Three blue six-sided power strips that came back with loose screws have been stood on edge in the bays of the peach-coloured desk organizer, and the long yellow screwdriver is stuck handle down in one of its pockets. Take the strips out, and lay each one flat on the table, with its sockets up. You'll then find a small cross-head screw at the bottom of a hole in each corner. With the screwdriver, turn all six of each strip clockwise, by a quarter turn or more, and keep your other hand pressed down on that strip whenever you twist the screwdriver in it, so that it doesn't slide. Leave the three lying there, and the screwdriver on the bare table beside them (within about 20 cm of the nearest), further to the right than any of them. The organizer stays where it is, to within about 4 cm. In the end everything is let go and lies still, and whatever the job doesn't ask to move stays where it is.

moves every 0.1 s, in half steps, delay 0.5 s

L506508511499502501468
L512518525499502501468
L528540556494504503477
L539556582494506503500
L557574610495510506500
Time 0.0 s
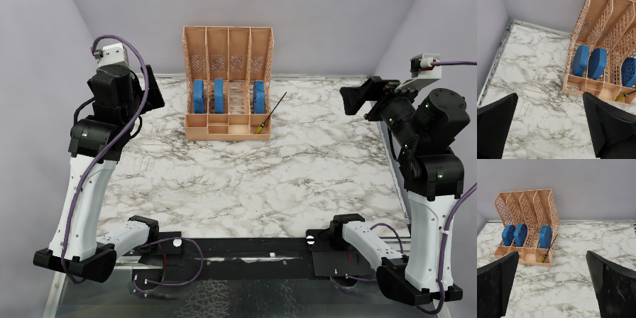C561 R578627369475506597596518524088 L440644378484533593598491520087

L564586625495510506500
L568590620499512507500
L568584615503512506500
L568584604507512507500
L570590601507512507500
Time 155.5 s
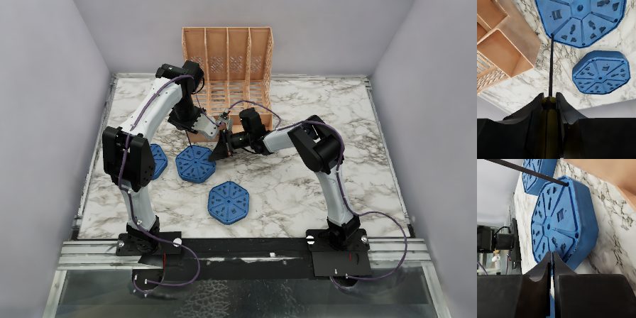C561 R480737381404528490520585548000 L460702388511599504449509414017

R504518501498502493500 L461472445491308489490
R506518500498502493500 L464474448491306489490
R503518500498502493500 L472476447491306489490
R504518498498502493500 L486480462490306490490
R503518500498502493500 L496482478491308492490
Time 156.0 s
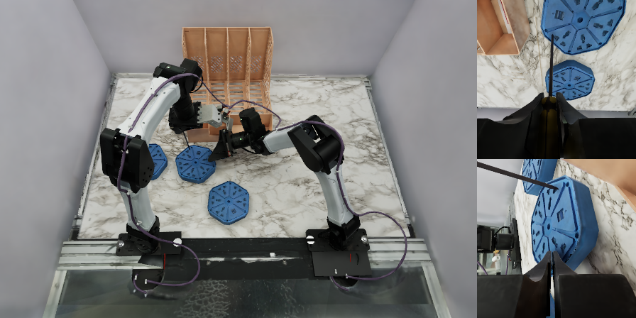C561 R480737381404528490520585548000 L458700384510599507505507400017

R504518501498504493500 L505484494490308493490
R504518501498504493500 L510486504490308493490
R504518501498504493500 L510486510490306493490
R506518503498504493500 L509488511488306495490
R506518503498504493500 L506488511490336496490
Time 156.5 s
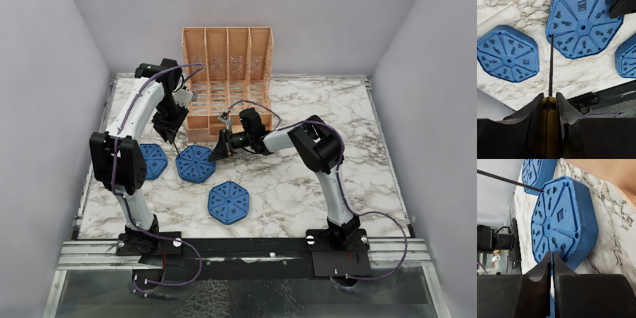C561 R480737381404528490520585548000 L452700378504600507596498472017

R506518503498504493500 L505488513493366496490
R504518501498504493500 L503488511496412499490
R504518501498504493500 L502488507499446499490
R504518501498504493500 L500488506501470499490
R506518503498504493500 L499488504503482500490
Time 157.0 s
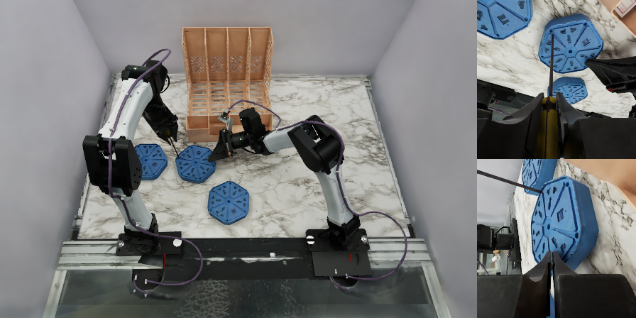C561 R480737381404528490520585548000 L451700379502600503577497563017

R506518503498504493500 L497488503503488500490
R504518501498504493500 L497488503503490500490
R504518501498502493500 L497488503503494500490
R504518501498502493500 L499488501
R504518501498504493500 L499488501
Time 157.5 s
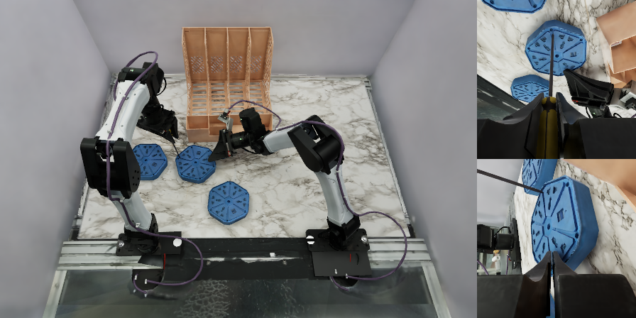C561 R480737381404528490520585548000 L451700380501600500543500590017

R504518501498502493500 L499488501
R506518500498502493500 L499488501
R504518501498504493500 L499488501
R504518501498502493500 L499490501
R504518501498502493500 L501492501
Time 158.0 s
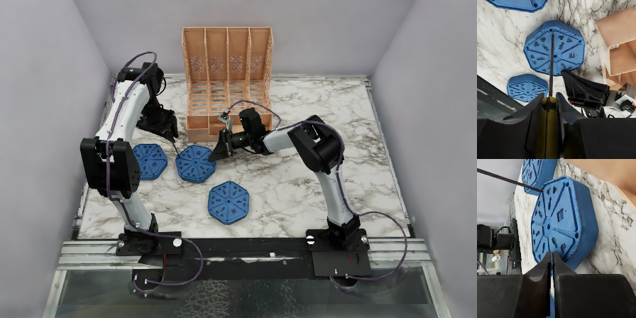C561 R480737381404528490520585548000 L451700380501600500539500592017

R504518501498504493500
R504518501498502493500
R504518501498502493500
R504518501498504493500
R504518501498502493500
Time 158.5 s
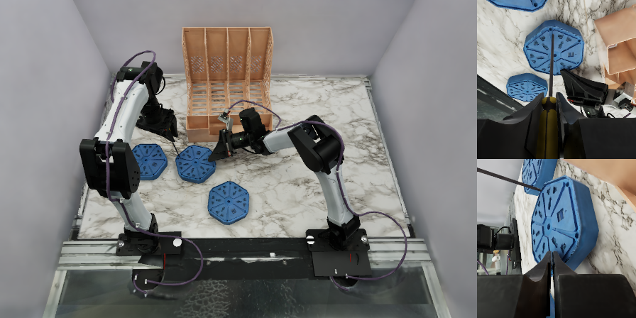C561 R480737381404528490520585548000 L451699380502600501538499592017

R504518501498502493500 L494502500500504500490
R504518501498504493500 L490502499500510500490
R506518500498502493500 L490502499500508500490
R504518501498502493500 L493502499500506500490
R504518501498504493500
R504518501498502493500
R504518501498502493500
R504518501498504493500
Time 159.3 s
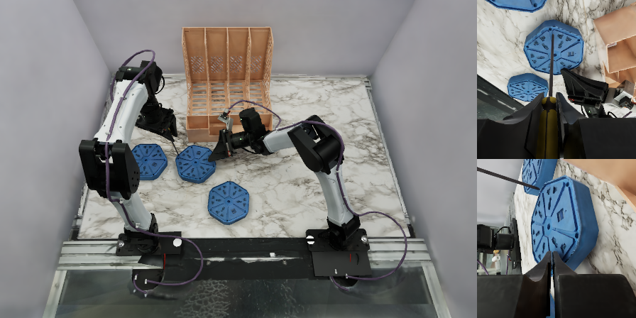C561 R480737381404528490520585548000 L450699380502600501540498592017

R504518501498502493500
R506518500498502493500
R504518501498504493500
R504518501498502493500
R504518501498502493500
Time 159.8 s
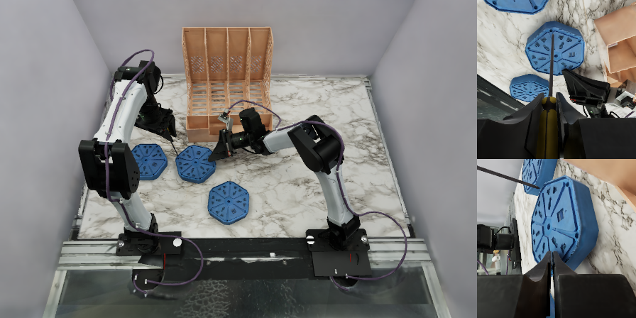C561 R480737381404528490520585548000 L450699380502600501542498591017

R504518501498504493500
R504518501498502493500
R504518501498502493500 L500512503497500500490
R504518501498504493500 L502522504492500500490
R504518501498502493500 L502526504490500502490
R504518501498502493500 L500532506489500500490
R504518501498504493500 L502526504490500502490
R504518501498502493500 L500520503493500502490
R504518501498502493500 L500516503
R504518501498504493500 L500514503
R506518500498502493500 L500514503
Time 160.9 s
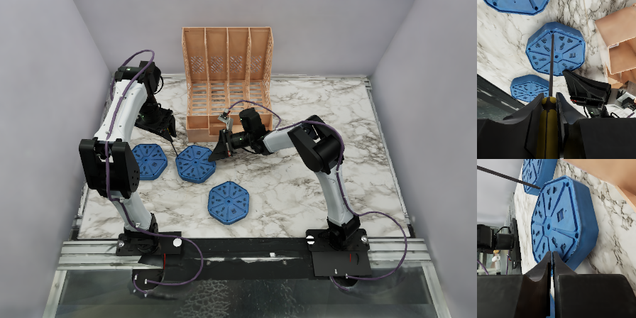C561 R480737381404528490520585548000 L450700380501600500542500591017

R504518501498502493500 L500514503
R504518501498504493500 L501512501
R504518498498502493500 L501508501
R506518500498502493500 L500504500
R504518501498504493500
R504518501498504493500
R506518500498502493500
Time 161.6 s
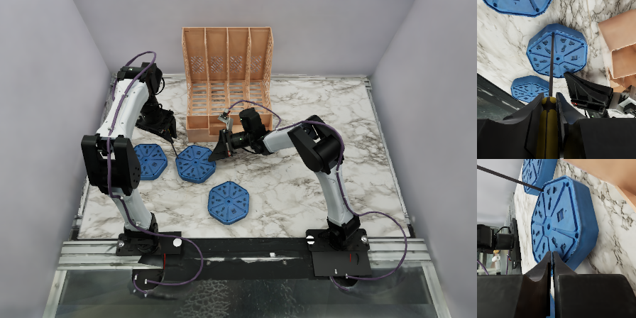C561 R480737381404528490520585548000 L450702380501600497542502591017

R506518503498504493500
R504518501498504493500
R506518500498502493500
R504518501498504493500
R504518501498504493500
R506518500498502493500
R504518501498504493500
R506518503498504493500 L503506497497502500490
R504518501498502493500 L507510495
R506518503498504493500 L499510499497500500490
R504518501498504493500 L486510503496496499490
R504518501498502493500 L489512500499546499490
R504518501498502493500 L496512499501600499490
R504518501498504493500 L496512499506644497490
R504518501498502493500 L494512497507670498490
R506518500498502493500 L488512495510684498490
R504518501498504493500 L483512498510690498490
R504518501498502493500 L480514504510692498490
R504518501498502493500 L478514509507694498490
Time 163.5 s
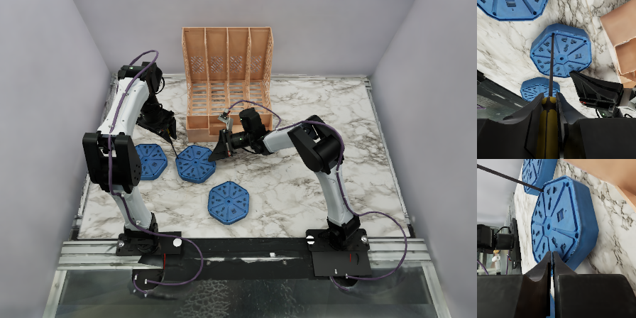C561 R480737381404528490520585548000 L449702380502600497560501580017

R504518501498504493500 L484514515506694500490
R504518501498502493500 L489514517506696500490
R506518500498502493500 L498512514504696501490
R504518501498504493500 L502512510504698501490
R504518498498502493500 L503512506504698498490
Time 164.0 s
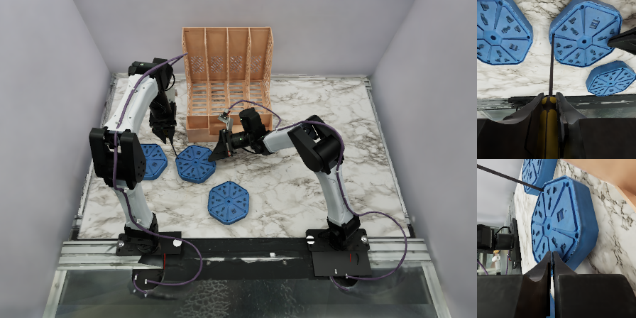C561 R480737381404528490520585548000 L450702379504600502598496478017

R504518501498502493500 L504512504503698497490
R504518501498504493500 L499512499500656497490
R504518501498504493500 L495512493499618499490
R506518500498502493500 L494490486504574498490
R506518503498504493500 L495468479511542497490
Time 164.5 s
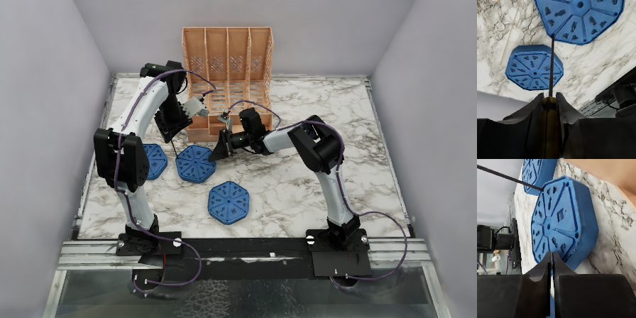C561 R480737381404528490520585548000 L450702378507600501524499403017

R504518501498504493500 L495460479514522497490
R504518501498502493500 L494452480515512495490
R504518501498502493500 L496456478510456495490
R504518501498504493500 L500468473502404491490
R506518500498502493500 L511478459495360487490
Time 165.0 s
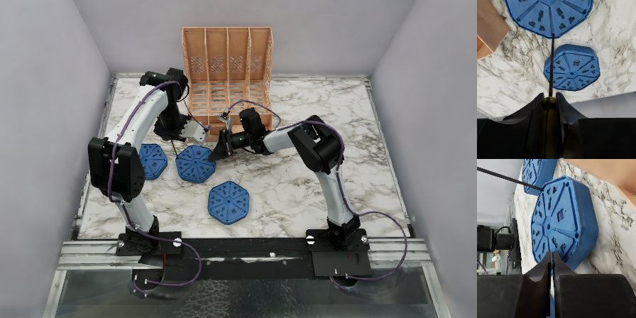C561 R480737381404528490520585548000 L449702378509600500460503408017

R506518500498502493500 L519480450495334485490
R504518501498502493500 L530484435492322485490
R504518498498502493500 L540486425490316485490
R504518498498502493500 L544488426488312486490
R506518500498502493500 L544492426488308486490
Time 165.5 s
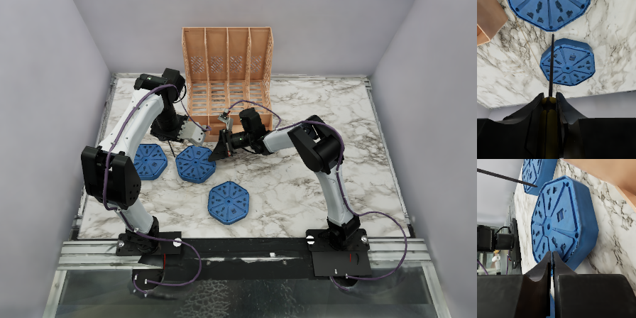C561 R480737381404528490520585548000 L447699375507600506483507402017

R504518501498502493500 L540490442487304488490
R504518501498502493500 L537488458490300490490
R504518498498502493500 L530486479493298490490
R504518498498502493500 L524488492491296492490
R504518498498502493500 L518488498491298492490
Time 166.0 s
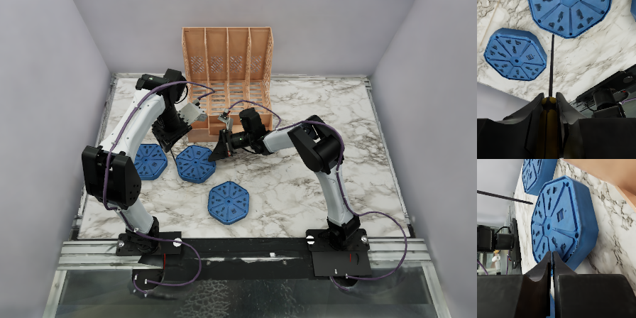C561 R480737381404528490520585548000 L452700367503600506575502434017

R504518501498502493500 L519488504491300492490
R504518501498502493500 L517488502494348492490
R506518500498502493500 L516488501495394493490
R506518500498502493500 L513488501498440493490
R506518500498502493500 L510488498498466493490
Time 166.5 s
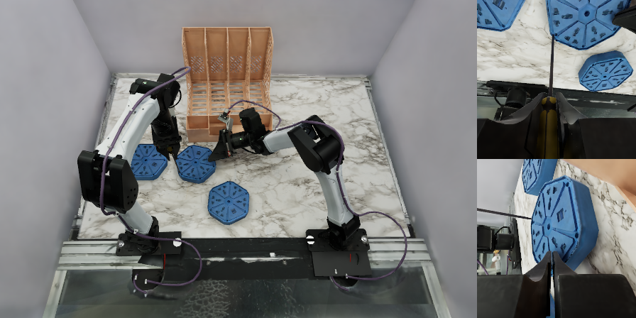C561 R480737381404528490520585548000 L454700364499600502592500538017

R504518498498502493500 L508488497501480493490
R504518498498502493500 L507488495501488493490
R504518498498502493500 L508488494501492493490
R506518500498502493500 L508488494501494493490
R504518501498502493500 L507490495503496494490
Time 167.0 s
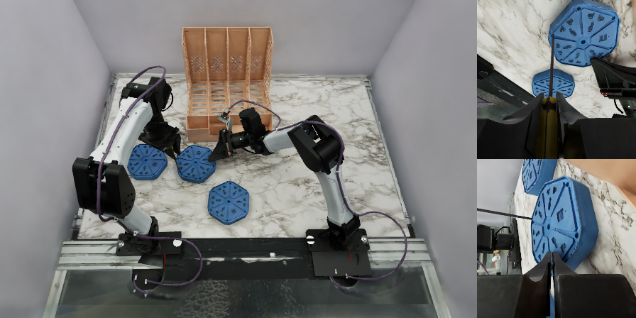C561 R480737381404528490520585548000 L454700365498600499553502585017

R504518501498502493500 L504490496503498494490
R504518498498502493500 L503490497
R504518498498502493500 L501494499
R504518498498502493500
R504518501498502493500
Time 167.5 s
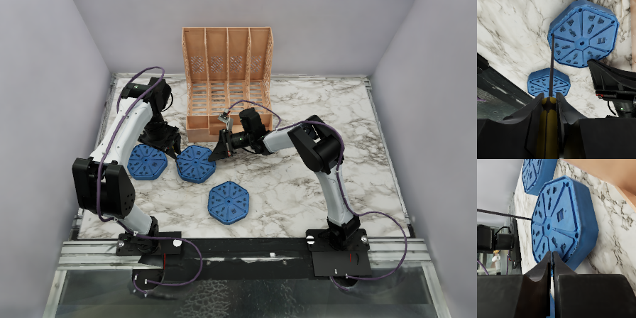C561 R480737381404528490520585548000 L455700365499600499547502588017

R504518501498502493500
R504518501498502493500
R504518501498502493500 L497500500500504500490
R506518500498502493500 L493500499500508500490
R504518498498502493500 L494500500500506500490
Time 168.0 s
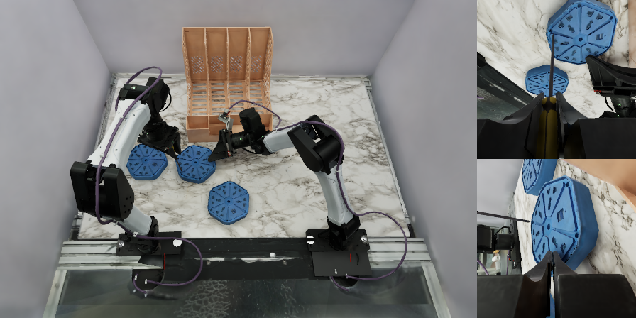C561 R480737381404528490520585548000 L455699364501600500546499589017

R504518498498502493500 L496500499
R504518498498502493500
R504518501498502493500
R504518501498502493500 L500508503496502502490
R504518501498502493500 L500516503492502503490
R506518500498502493500 L502520504489500503490
R506518500498502493500 L500524506489500503490
R504518498498502493500 L500518506492500503490
